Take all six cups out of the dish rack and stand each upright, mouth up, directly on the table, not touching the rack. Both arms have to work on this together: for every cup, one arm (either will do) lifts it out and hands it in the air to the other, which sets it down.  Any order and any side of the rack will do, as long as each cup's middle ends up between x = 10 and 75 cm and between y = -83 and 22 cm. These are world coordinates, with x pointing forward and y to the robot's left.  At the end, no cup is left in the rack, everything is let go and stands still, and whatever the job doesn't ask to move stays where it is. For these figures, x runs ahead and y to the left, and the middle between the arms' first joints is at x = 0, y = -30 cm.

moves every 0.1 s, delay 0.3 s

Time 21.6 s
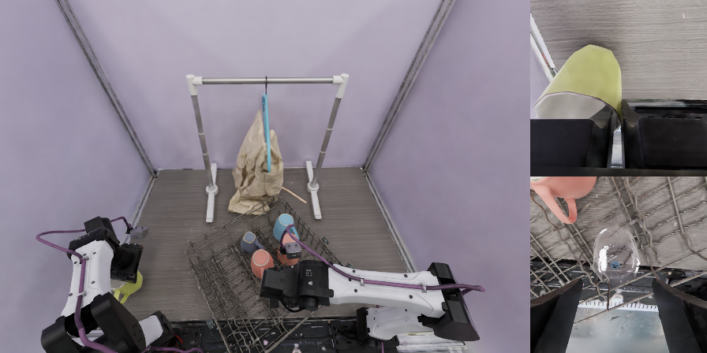C547 R520681296497591541599498513089 L393689308497599517600504498008

R489534507501499504500 L499511500494500499493
R487529509501499505500 L499510500495500500493
R487516509501499505500 L499506499497500501493
R487508508501499505500 L499504499497500501493
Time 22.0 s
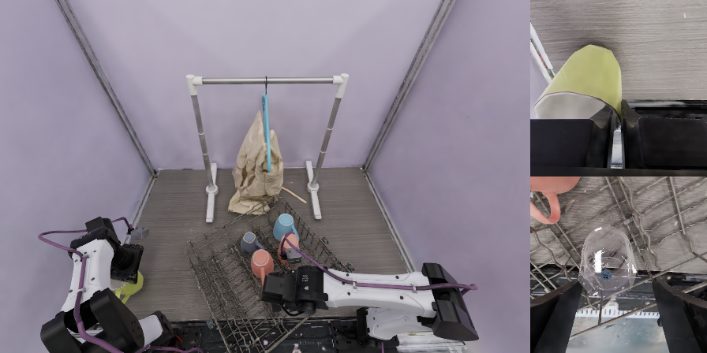C547 R523693295500592540599494513089 L393691308499599514600502498008

R489503506501499504500 L499503498497500501493
R492502505500499503500 L499502498497499501493
R495502504500499502460 L499502498497500501525
R496502504500499501460 L499502498497499501525
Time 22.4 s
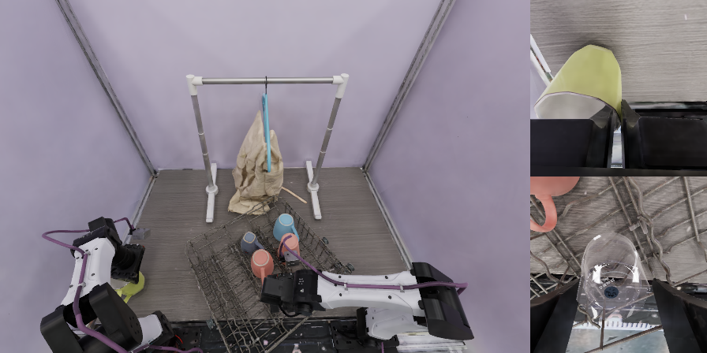C547 R520697296497591540599497513089 L393692309499599513600501497008

R497502504500499501460 L500503498497499501522
R499502503500499500460 L501503498
R499495503500499500460 L501496498500499499500
R499488503500499500460 L501489499503500499500
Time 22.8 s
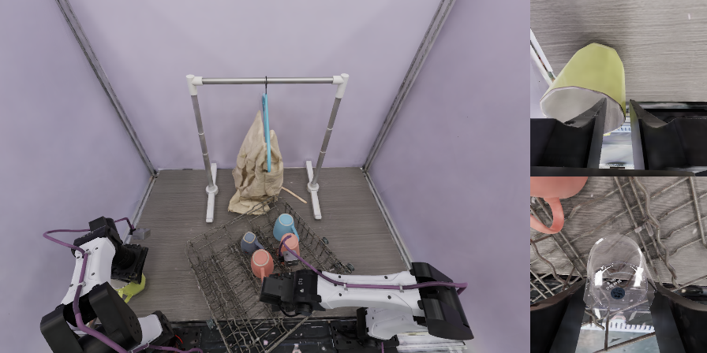C547 R519697297496591541599499513071 L393693308497599512600503497031

R499468503 L501473499505500499500
R498449503500499501490 L502456500506500498500
R496434501500499508490 L504447502508500494500
R495431497500500514490 L509448501508500489500
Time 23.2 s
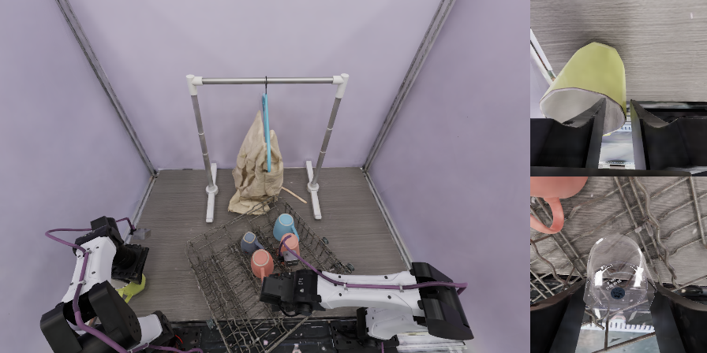C547 R520697297496591540599498513071 L393693308497599511600503497031

R498439496499500520490 L524460499506501480500
R496447496497500524490 L536468499504502473500
R491460500496500525490 L548475504503502470500
R485468504496499526490 L554478507503501470500
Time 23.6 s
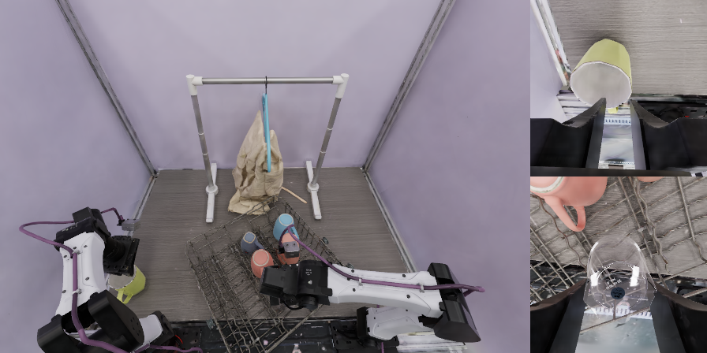C547 R518682298490590542599505513071 L391679310497598519600503501031

R481476504497498523490 L551480507504500474500
R478481507498497524490 L553478509504499475500
R476480508498497525490 L554476511504498475500
R475479510499497525490 L551476512503498476500
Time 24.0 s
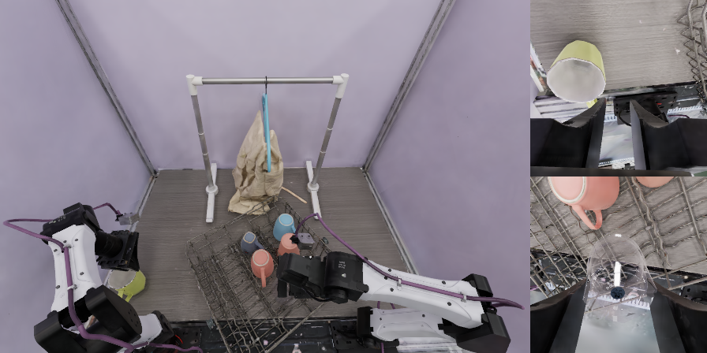C547 R519672299474588540597524509071 L400672312518596522598482500031

R473474513500496527490 L552475512502497475500
R471472514501495529490 L552475512502496474500
R472472514501495528490 L550475511502496475500
R471470515501495529490 L551473512502496474500
